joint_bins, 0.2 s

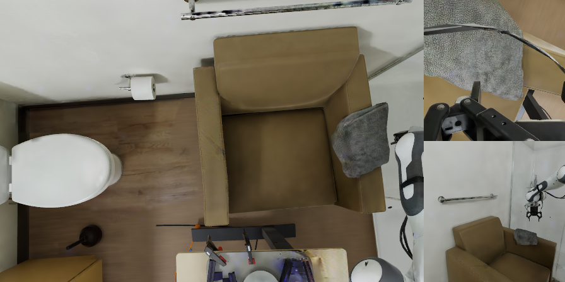R joints -57 44 15 -80 -16 119 -146, 488 -531 111, -8 -5 -100, -94 -32 10, 88. Camera 464 159 1105, 11 -1 -99, -5 -100 1

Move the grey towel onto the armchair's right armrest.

126 129 131 129 127 127 128 255
